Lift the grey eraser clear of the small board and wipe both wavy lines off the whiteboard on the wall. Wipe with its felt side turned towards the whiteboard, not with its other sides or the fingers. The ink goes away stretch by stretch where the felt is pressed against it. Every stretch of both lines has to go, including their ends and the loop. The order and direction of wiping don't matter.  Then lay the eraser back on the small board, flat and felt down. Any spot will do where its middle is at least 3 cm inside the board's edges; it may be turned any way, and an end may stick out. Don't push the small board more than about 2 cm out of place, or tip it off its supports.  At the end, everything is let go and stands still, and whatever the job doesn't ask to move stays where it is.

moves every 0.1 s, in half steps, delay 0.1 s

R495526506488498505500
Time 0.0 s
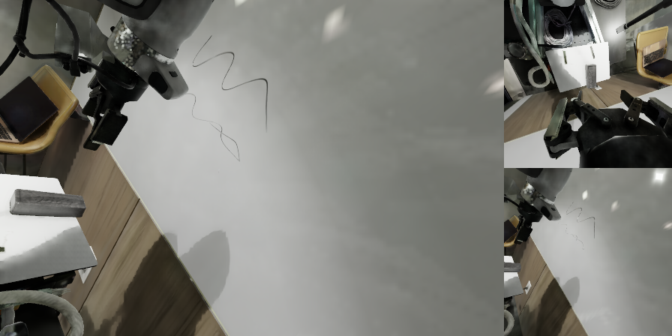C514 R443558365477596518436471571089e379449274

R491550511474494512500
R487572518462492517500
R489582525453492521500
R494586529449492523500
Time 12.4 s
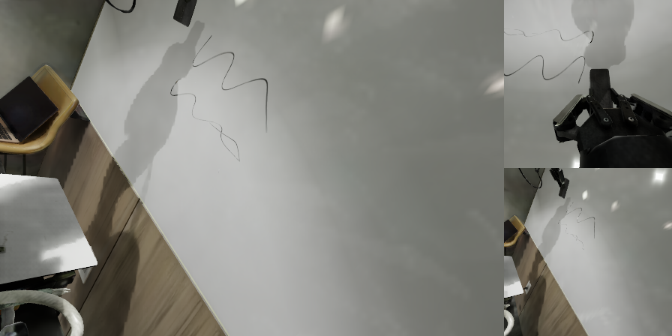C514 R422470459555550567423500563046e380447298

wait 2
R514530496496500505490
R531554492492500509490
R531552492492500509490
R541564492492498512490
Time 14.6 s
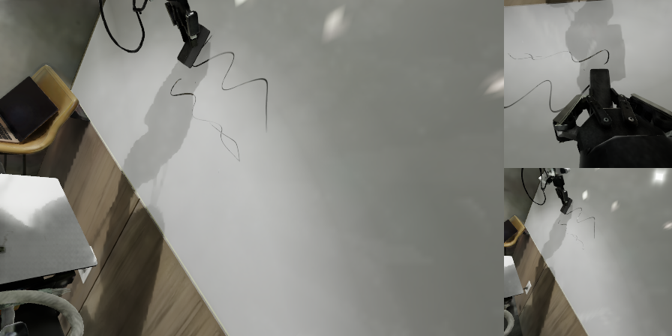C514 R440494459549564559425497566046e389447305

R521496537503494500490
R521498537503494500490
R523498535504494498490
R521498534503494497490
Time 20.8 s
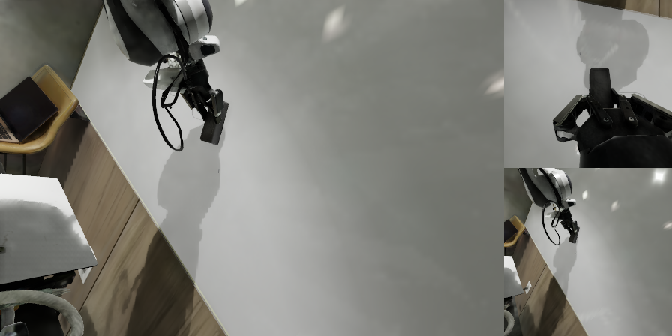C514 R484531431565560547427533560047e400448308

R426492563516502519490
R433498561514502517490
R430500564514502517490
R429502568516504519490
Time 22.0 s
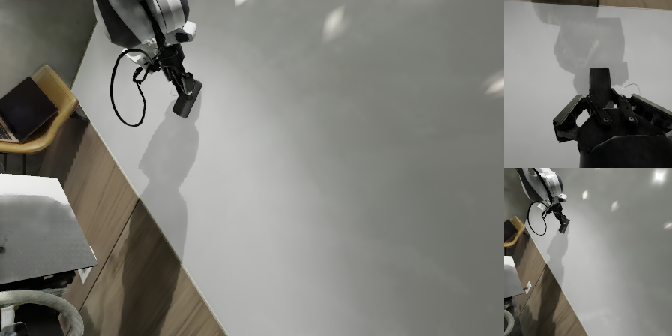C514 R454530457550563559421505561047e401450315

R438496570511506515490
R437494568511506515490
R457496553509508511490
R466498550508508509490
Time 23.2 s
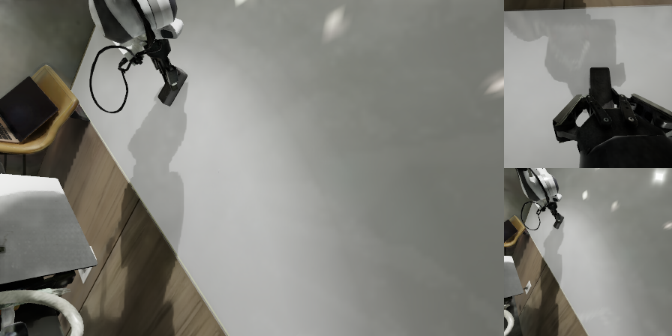C514 R438531471543564564422491562047e404453323

R486486525506504502490
R493486520506504502490
R497488519504506501490
R499490517504506501490
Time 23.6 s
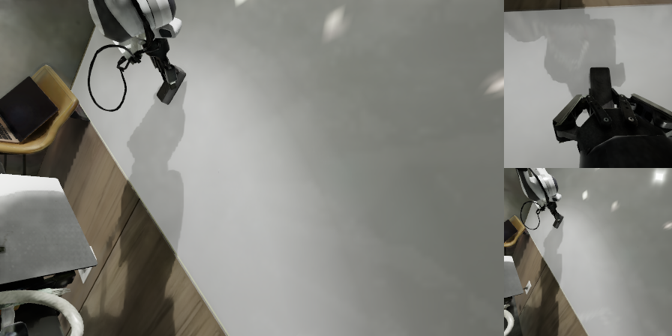C514 R436531473542564564422489562047e404453324

R499488517504506501490
R500500500500500500490
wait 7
R481500476497500503490
R462502452493500505490
R460502448493500505490
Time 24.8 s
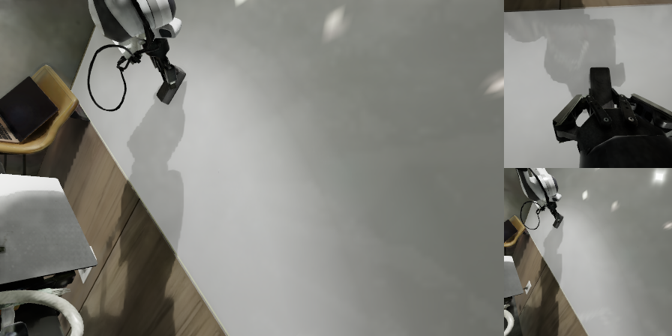C514 R435531473542564564422489562047e404453324

R451502424485498508490
R450502405477498515490
R454502400474498515490
R458506388471498515490
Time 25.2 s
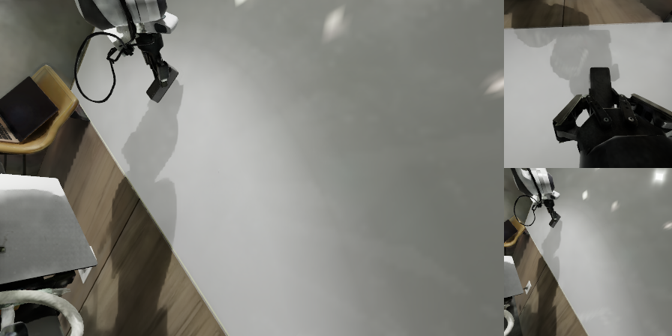C514 R430533468537570561422488561047e401451321

R463514380469500515490
R470518380468500512490
R473524377467500514490
R476528374466500516490
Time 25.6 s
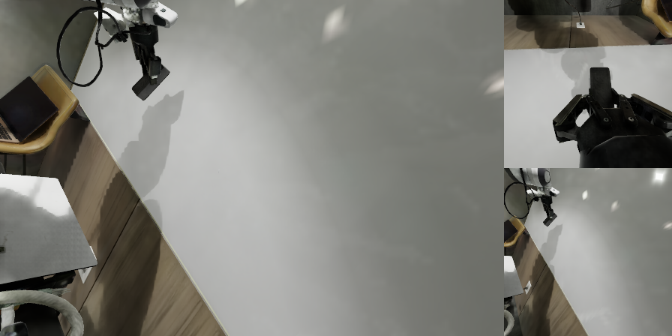C514 R425535457528581551421488561047e394448313

R482526382469500515490
R491530384467500517490
R498534382466498518490
R498532391469498518490
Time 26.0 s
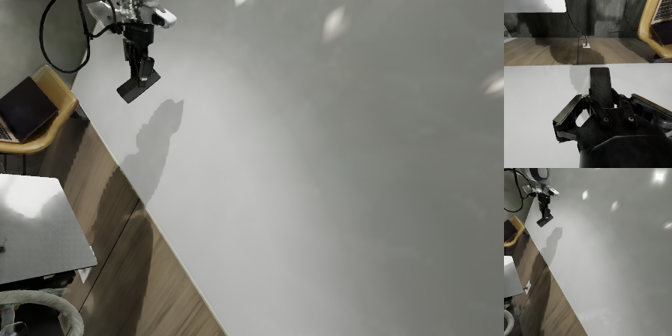C514 R423540442519591536421492561047e389447307

R500534392468498520490
R501536391466498521490
R500534398468498520490
R500536398469498521490
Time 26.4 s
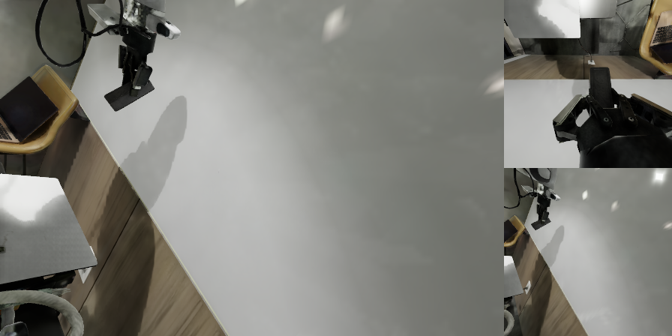C514 R425546429510597521421494561047e389447305

R500536398468498522490
R498534404469498521490
R501536403468498522490
R501540403466500524490
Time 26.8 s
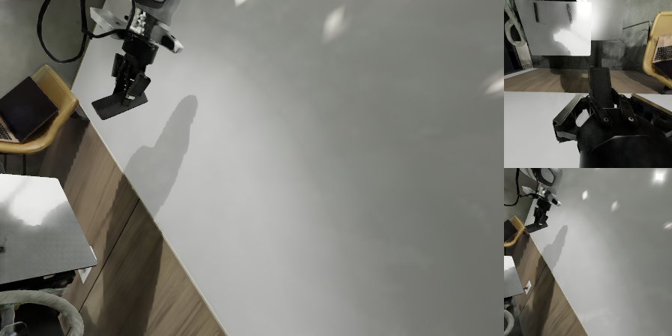C514 R428552417500600506420497560047e391447305

R501540412469500524490
R504542412468500525490
R505542410467500527490
R503536419468500525490
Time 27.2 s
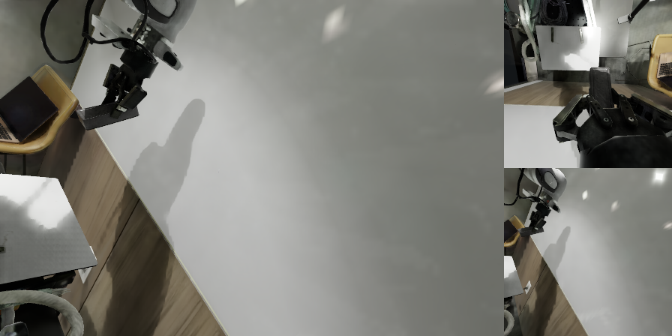C514 R430558404491599491419498559047e393447307

R505534420468500525490
R506534419465500526490
R505532423468500522490
R508538423466498524490
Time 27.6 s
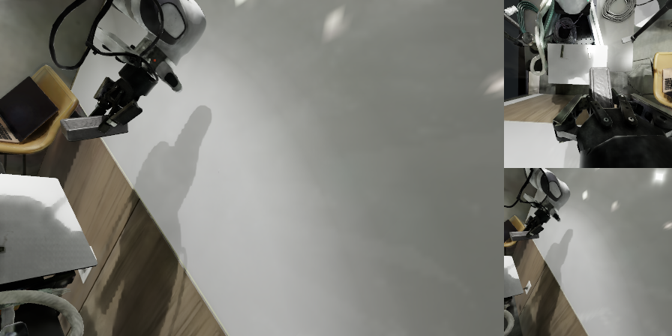C514 R432565392480595476419498558047e398448311

R511542420465498523490
R511540425466498521490
R511548428465498520490
R510554430463496521490
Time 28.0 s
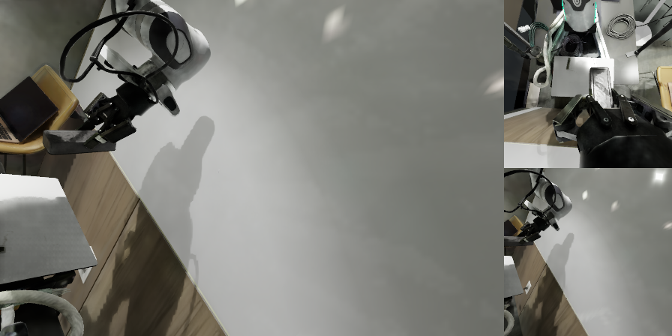C514 R434572382470588462418497558047e405451316

R508552438465496520490
R505562444470498517490
R506568450476500513490
R505572451479500509490
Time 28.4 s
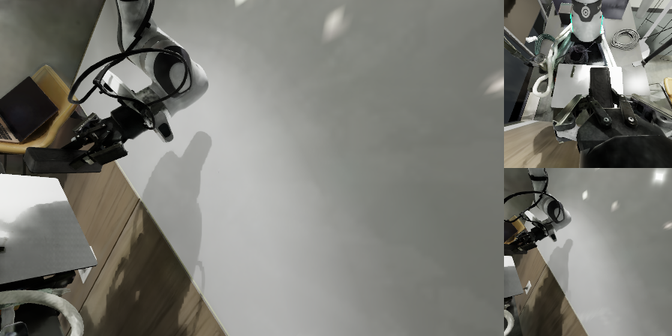C514 R435582373464579450417497556047e413455323

R504578459485500505490
R502580470490500502490
R501576477
R500568482
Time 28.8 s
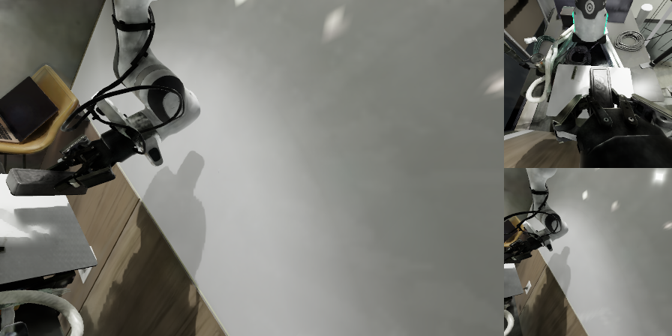C514 R435594368460574445417497556047e419460329

R501546483
R500536484
R500528487497500495490
R502526488497500495490
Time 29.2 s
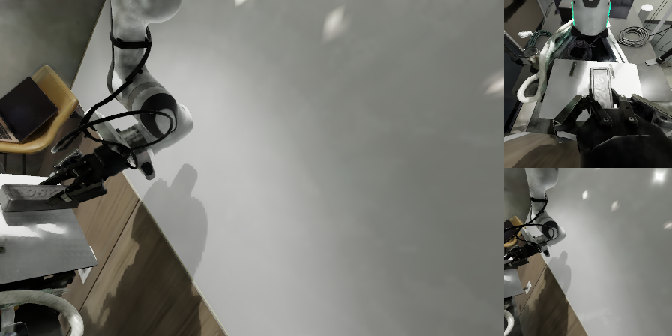C514 R435602367459573445417496556047e423464333

R502524488497500495490
R502516488497500495490
R502514488497500495490
R502514491497500495490
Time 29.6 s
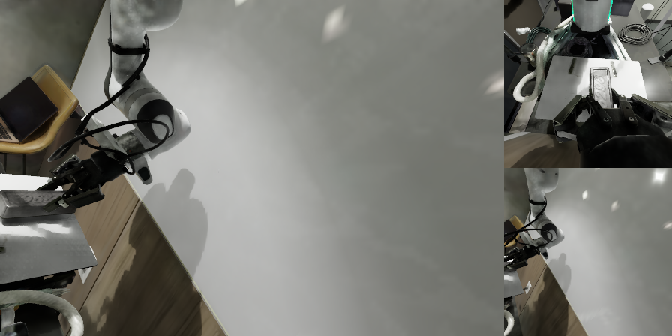C514 R435605367460573445417496556047e424465334

R502516491497502495490
R502512491497502495490
R502510491497502495490
R502508491497500495490
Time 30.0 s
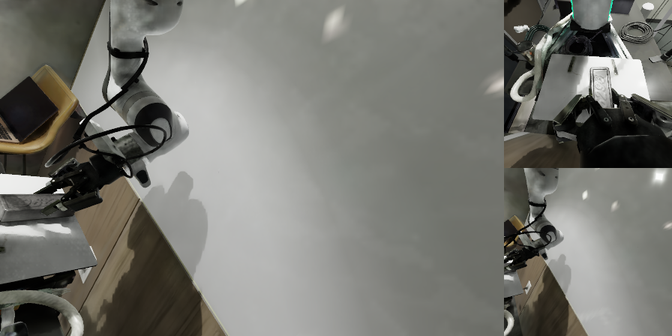C514 R434607367460573445417496556047e425466335

R502506491497500495490
R502504491497500495490
R502502491497500495490
R504500493497500495490
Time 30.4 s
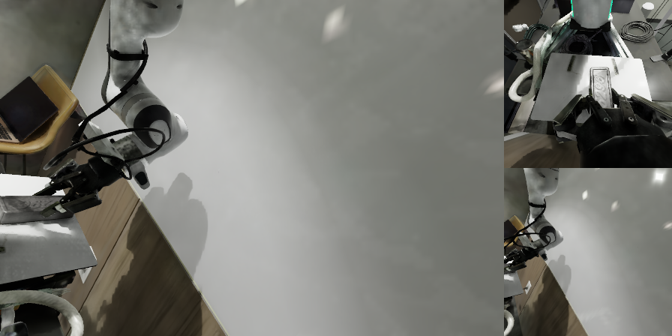C514 R434608367459573445417496556047e425467336

R504498493497500495490
R501498493497500495490
R500498494497502495490
R498498496
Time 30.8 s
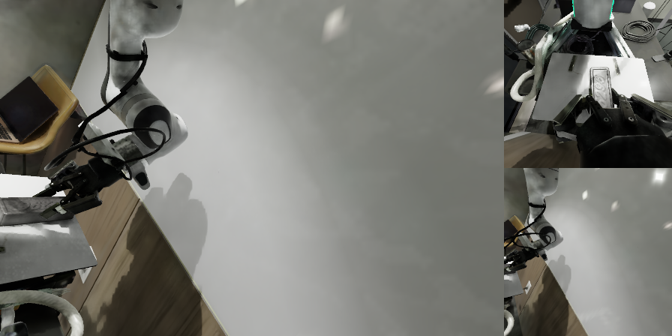C514 R435609366460573444417497555047e425467336

R498496496
R498496496
R498496496
R500496497
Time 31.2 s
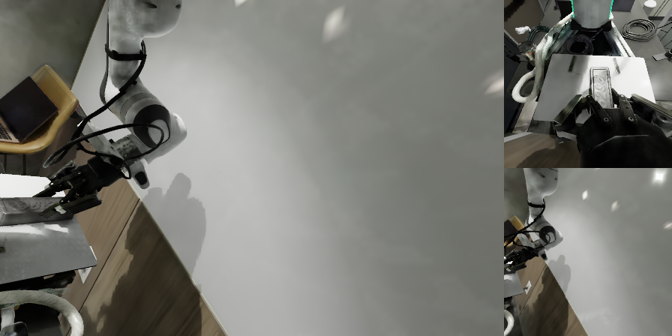C514 R435609366461573444417499556047e425467336

R500496497
R500496497
R498496499
hold
hold
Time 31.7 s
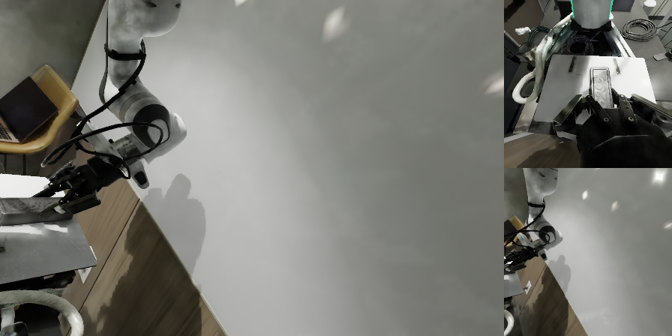C514 R435609366461573444417499556047e424466336

hold
hold
hold
hold
R500502500500500500519
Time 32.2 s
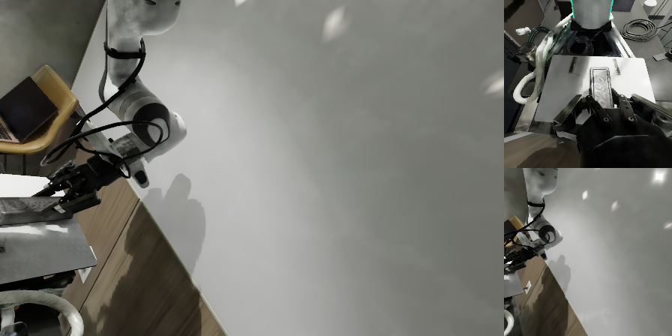C514 R435608366461573444417499556047e424466336

R500502500500500500519
R500500500500500500519
R500500500500500500512
hold
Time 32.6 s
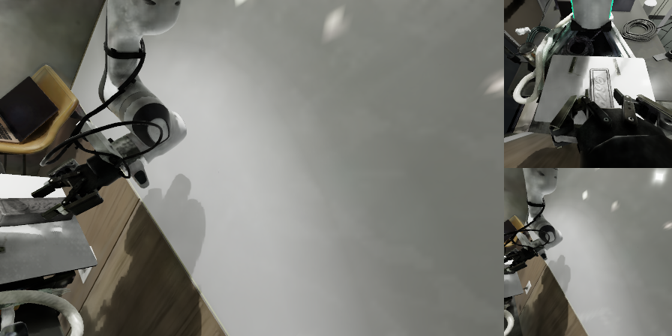C514 R435608366461573444417499556063e424466336

hold
hold
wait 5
R502476501500500500523
R502452501500500500523
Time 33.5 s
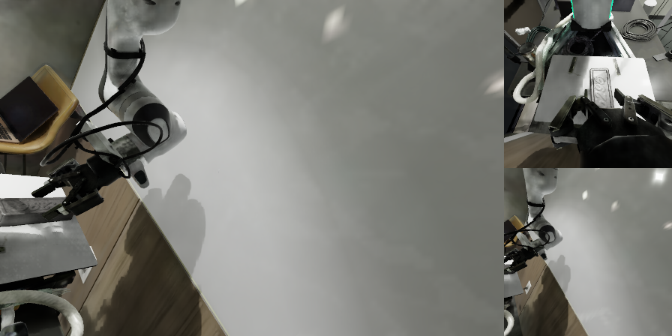C514 R435608366461573444417499556066e424466336

R500420500500500500520
R497392497499500502510
R491372495
R488362495
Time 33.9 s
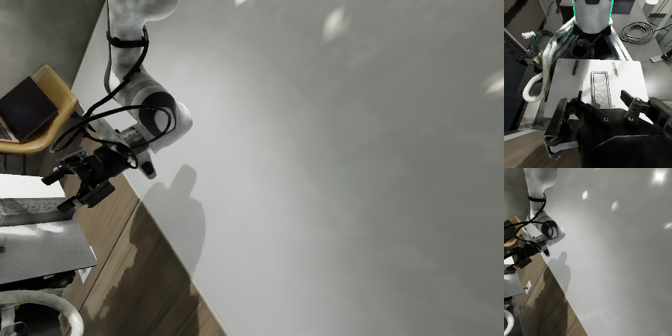C514 R437600367463574444417501556089e421462332

R484396494
R483434496499500507500
R481468494501500508500
R481488494499500510500
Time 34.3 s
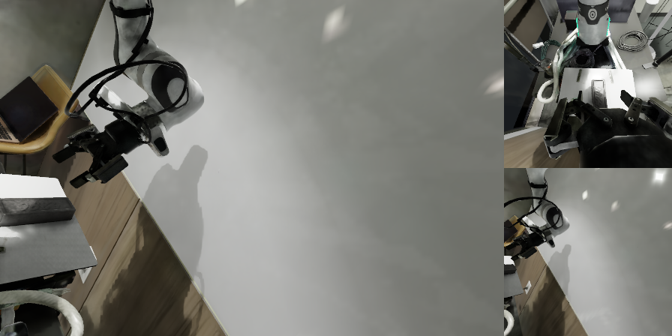C514 R437586367465575445417502556089e415456325

R481494497498500512500
R483494499499500510500
R489494501498500509500
R493496502
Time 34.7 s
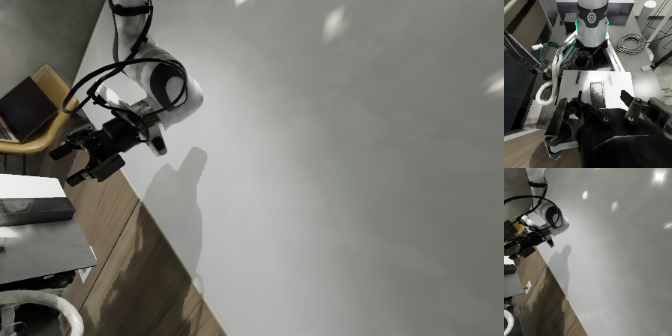C514 R436585366463575444417501556089e414456325

R497496503
R500498506
R503500505
R505500507
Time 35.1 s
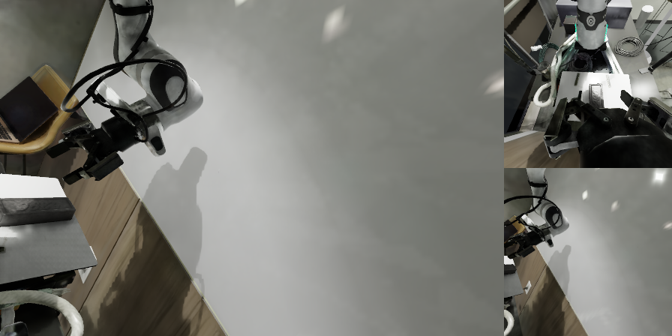C514 R434584365461573444417499556089e414456325

R505502504
R503504503
R502504501
hold
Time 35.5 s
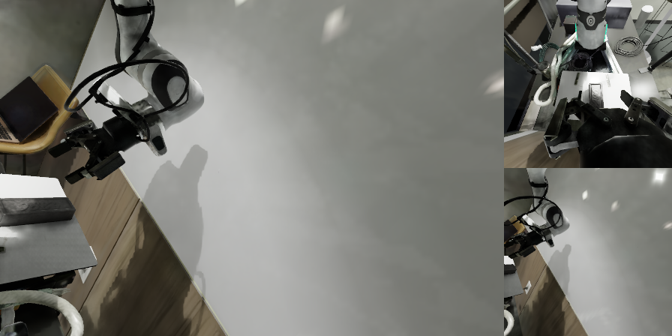C514 R435584366461573444417499556089e415456325

hold
hold
hold
hold
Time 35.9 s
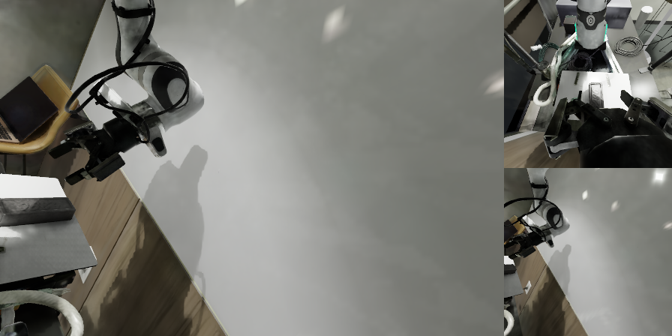C514 R435585366461573444417499556089e415457326

hold
hold
hold
hold
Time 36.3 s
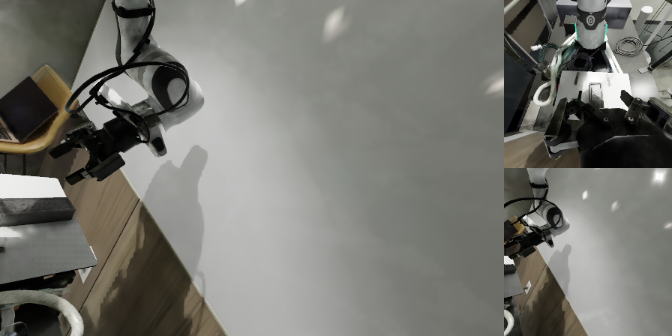C514 R435585366461573444417499556089e415457326

hold
hold
hold
hold
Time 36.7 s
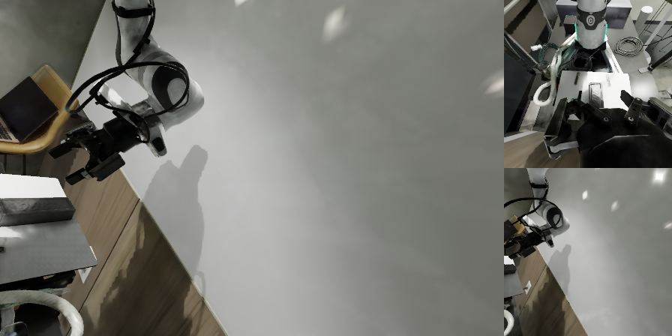C514 R435585366461573444417499556089e415457326

hold
hold
hold
hold
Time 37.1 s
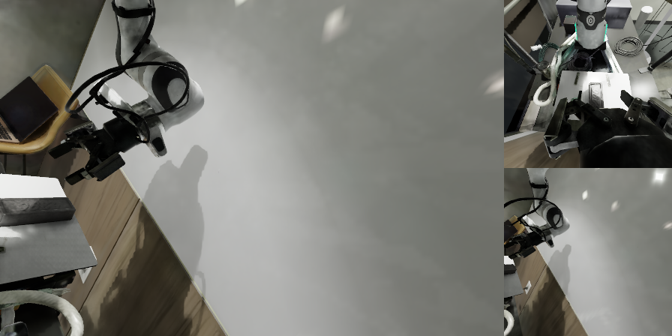C514 R435585366461573444417499556089e415457326

done
